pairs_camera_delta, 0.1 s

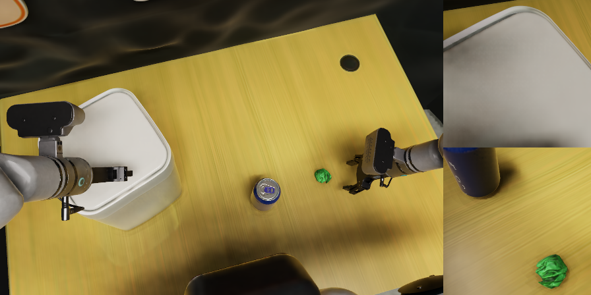R 334 71 946, -34 23 91, 24 -91 32, 64. L -195 48 682, 17 4 98, 98 -3 -17, 0. Camera 977, 0 -34 -94

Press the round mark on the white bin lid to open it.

R: position x=-4 y=+0 z=+1 rotation rx=-0.3 ry=-0.2 rz=-0.7 | L: position x=+0 y=+1 z=+3 rotation rx=+0.0 ry=+0.2 rz=+0.4
